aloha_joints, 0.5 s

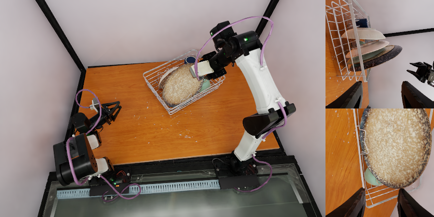R joints 19 101 126 -90 -8 -94, 342 -156 328, 35 28 -89, 81 38 44, 35. L joints 20 75 12 66 71 -83, 286 244 191, 64 -77 0, -12 -10 99, 40. Camera -161 36 883, 52 -1 -86, -6 -100 -3
[0.357, 1.318, 0.207, 1.146, 1.243, -1.450, 0.45, 0.331, 1.763, 2.205, -1.564, -0.133, -1.649, 0.39]

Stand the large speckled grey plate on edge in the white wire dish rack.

[0.357, 1.318, 0.207, 1.146, 1.243, -1.450, 0.45, 0.333, 1.771, 2.214, -1.564, -0.132, -1.646, 0.39]
